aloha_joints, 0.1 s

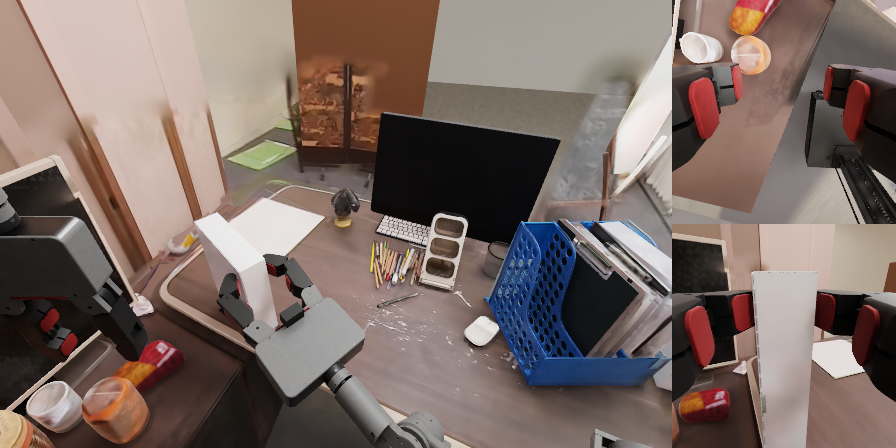R joints -73 98 32 -62 50 -23 -38, 635 199 282, 75 65 10, 66 -75 0, 42. L joints -152 -62 126 -111 -74 135 -65, 463 436 262, 2 1 -100, -3 -100 -2, 106. Torso joints 575. Base. Camera 132 -1 793, 80 1 -60, 0 -100 -1
[-2.654, -1.085, 2.200, -1.940, -1.288, 2.349, -1.140, 1.00, -1.270, 1.702, 0.553, -1.082, 0.871, -0.402, -0.670, 0.39, 0.575, 0.000, 0.000, 0.000]

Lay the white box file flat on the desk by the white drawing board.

[-2.654, -1.085, 2.200, -1.940, -1.288, 2.349, -1.140, 1.00, -1.276, 1.709, 0.557, -1.075, 0.869, -0.415, -0.671, 0.30, 0.575, 0.000, 0.000, -0.001]
